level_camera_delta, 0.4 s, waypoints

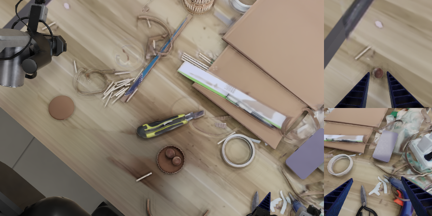R 312 908 -21, 32 62 72, 91 0 -41, 103. L -321 998 453, 7 82 57, 99 0 -13, 38. Camera 1023, 0 97 24, 100 0 0

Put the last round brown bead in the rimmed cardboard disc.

R500500500500500500501 L500508500500500500498
